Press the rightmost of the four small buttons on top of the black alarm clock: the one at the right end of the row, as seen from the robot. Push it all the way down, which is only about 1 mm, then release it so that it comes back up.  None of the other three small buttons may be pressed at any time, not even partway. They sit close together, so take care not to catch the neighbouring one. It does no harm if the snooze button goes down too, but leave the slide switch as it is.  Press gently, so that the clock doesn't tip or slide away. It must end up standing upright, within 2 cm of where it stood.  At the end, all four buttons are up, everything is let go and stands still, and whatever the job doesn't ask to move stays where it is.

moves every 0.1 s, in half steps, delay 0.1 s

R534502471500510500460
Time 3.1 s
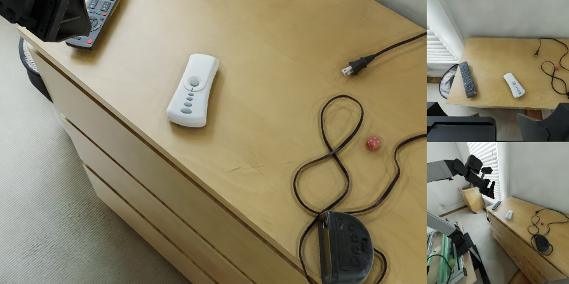C559 R458610359546568557577502436073

R567502441500520502460
R596506418498528502460
R601510414498528502462
R593518423497524504483
R594530429497522506500
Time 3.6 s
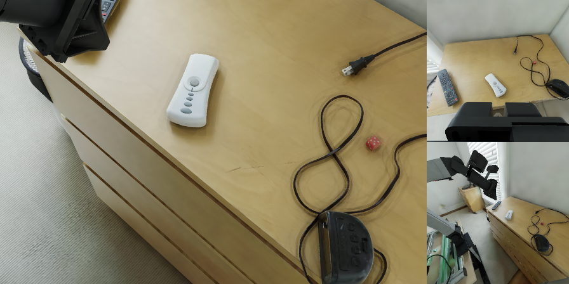C559 R473609345557567548563501423000

R596538430497522508500
R598540428497524508500
R600542429499524506500
R601544427499524504500
R601550427499524504500
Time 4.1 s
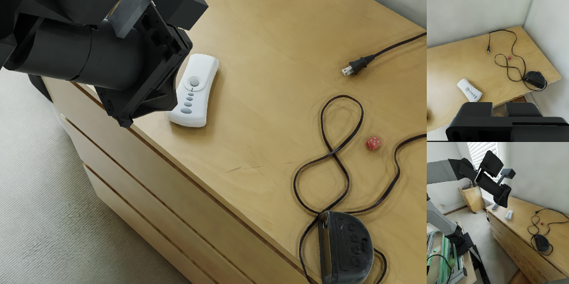C559 R492615328563570533545502411000

R600554429499524504500
R598558430500524502500
R598562430500526502500
R596568428500528502500
R599572424498532502500
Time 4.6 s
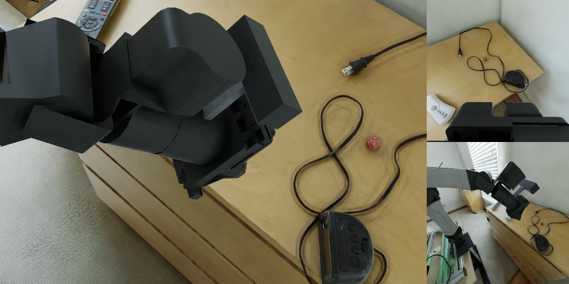C559 R510625313567572521528502404000

R588570430498530502500
R579568435498530502500
R560556448498526500500
R551548456498522500500
R537536466500518502500
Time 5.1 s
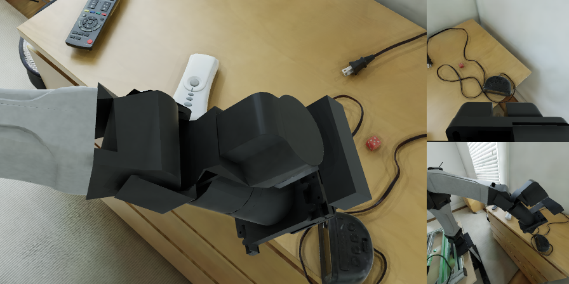C559 R524636302568572511514502401000

R527532472500516502500
R518526477500512502500
R509526481499510504500
R505528483499508506500
R503530484499508506500
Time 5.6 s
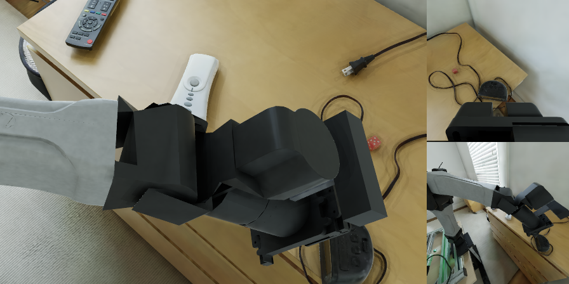C559 R528637300570571508510502400000

R503530484499508506500
R503530484499508506500
R501528486499508508500
R498520489499504506500
R499508496
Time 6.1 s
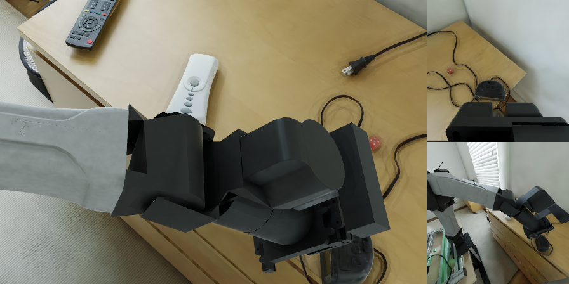C559 R529640298569572506507502400000

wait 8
R496502501
R496502501
R496502501
R496502501
hold
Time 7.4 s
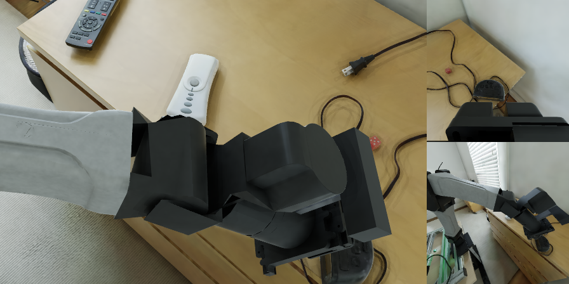C559 R529641298569572505506501400000

R520502504498500498500
R542504505
R562508507499500494500
R568516508499500494500
R566522508499500494500
R570520508499500492500
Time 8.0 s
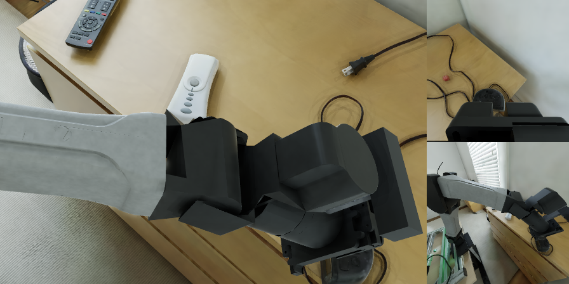C559 R537642298570571505506501400000

R572518509500500490500
R573518511500500488500
R549528509499500494500
R523538508500500500500
R503536507499500504500
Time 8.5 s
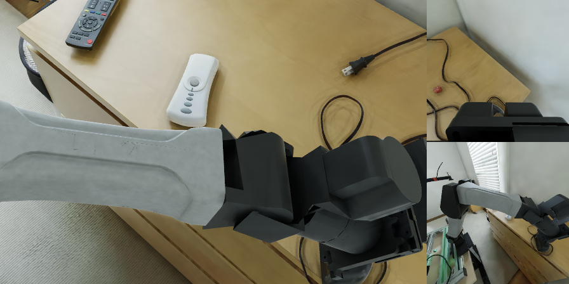C559 R547647299571570505506501400000

R499534506499500504500
R497534506
R495538505499500506500
R495536507
R495536507
R495536507
R495534505
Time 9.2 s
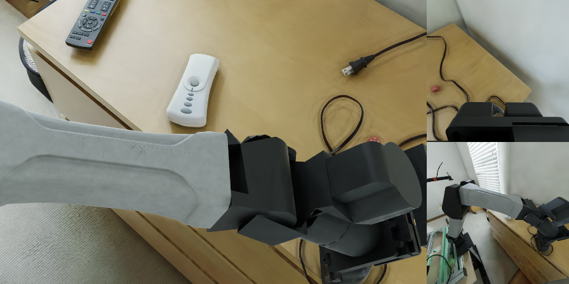C559 R547649299570571505506501400000

R495534505
R495530503
R498522502
R502508502
R506494503
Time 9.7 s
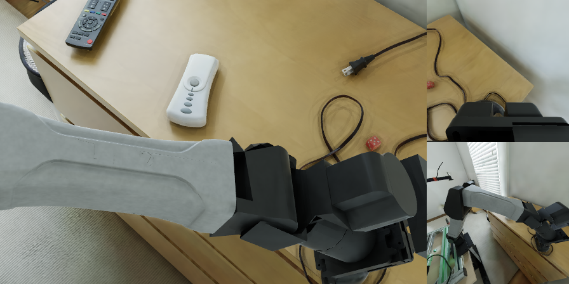C559 R546654298567574504505501400000

R508490503
R504492503
R502494502
R502494502
R500496502
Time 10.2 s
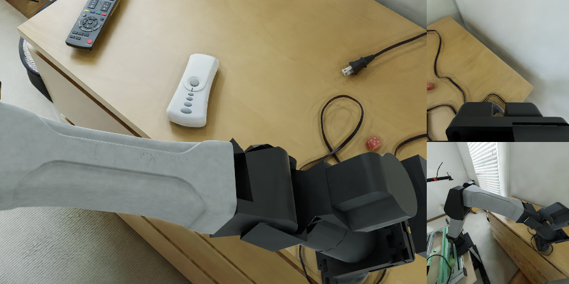C559 R546653298568573504505501400000

R500496502
R500496502
R500496502
R500496502
R500496502
R500496502
R500496502
R500496502
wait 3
R498500500
R498504500500500502500
R498508500
R496512499
R496516499501500504500
R496520499
R494524499501500506500
R494526499501500508500
R494530499501498508500
R492534499500498510500
R492536499500498510500
R492536501500498510500
R490536500500498510500
R490536498500498510500
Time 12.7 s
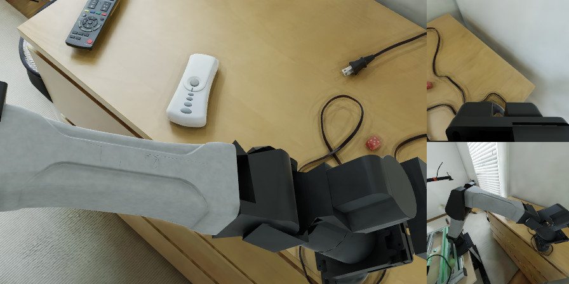C559 R546655299567574504505501400000

R490540498500498510500
R488544500500498512500
R488546500500498512500
R488550500499498514500
R486552499499498514500
R486556499499498516500
R484560499499498516500
R484562499499498518500
R500500500500500500500
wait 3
R500470500501500494500
R502436500500500488500
R480404498500500488540
R458374498500500488540
R443382498500500490540
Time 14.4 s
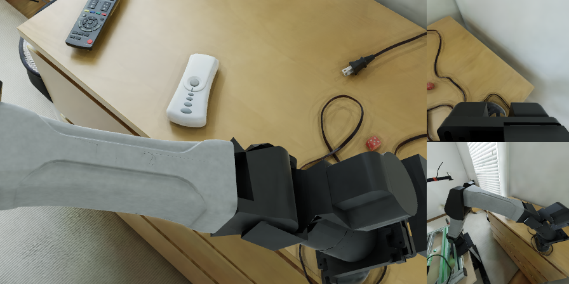C559 R546651298569573504505501400018

R441410498501500494540
R446456496500500500527
R450494495499500508517
R454508496500500510500
R460498497499500508500
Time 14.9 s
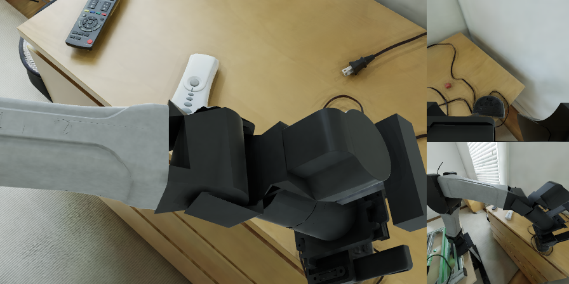C559 R539637298573568505505501400075

R464482498
R468470496
R468468496
R470474497
R474482497
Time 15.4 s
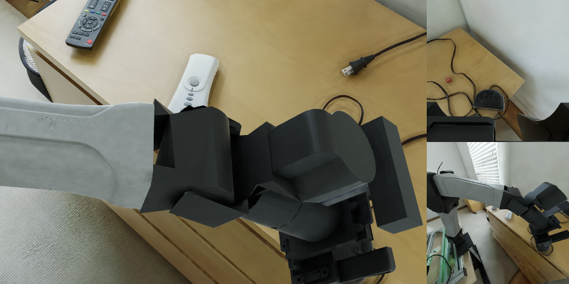C559 R535637298572570505505501400075

R480488498
R482490497
R482490497
R482490497
R486490498
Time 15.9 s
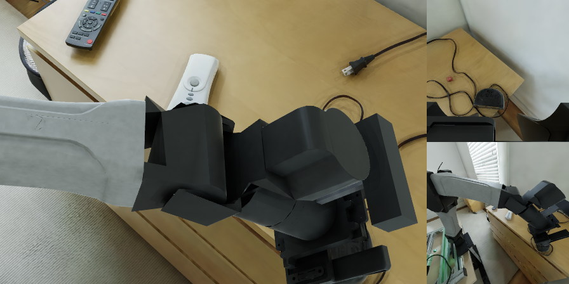C559 R534636298571570505505501400075

R490492498
R496496499
hold
R500504500
hold
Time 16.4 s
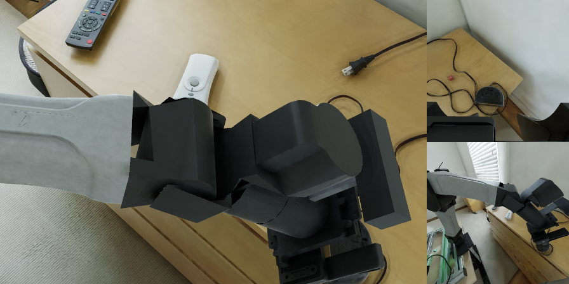C559 R532634298571570504505501400075

hold
hold
hold
hold
hold
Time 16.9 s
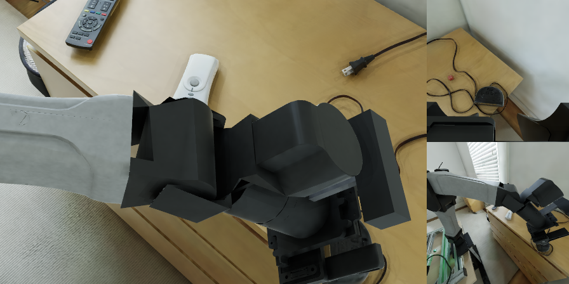C559 R532634298571570504505501400075

hold
hold
hold
hold
hold
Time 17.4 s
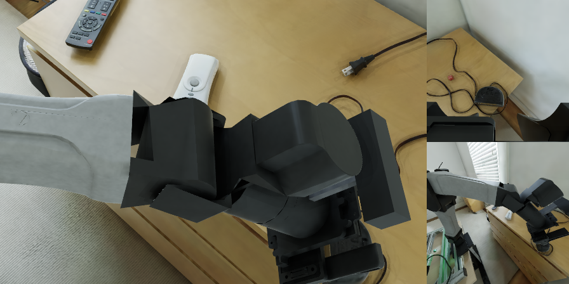C559 R532634298571570504505501400075

done
